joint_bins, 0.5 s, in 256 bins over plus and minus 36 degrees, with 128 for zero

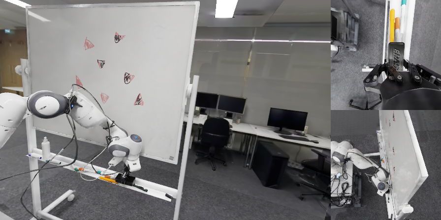R joints -20 33 -11 -109 36 136 25, 564 -276 38, 16 25 -96, 98 11 19, 52. Camera -185 -739 702, 93 30 -20, 33 -94 11

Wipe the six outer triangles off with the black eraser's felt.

137 43 131 52 106 189 80 34
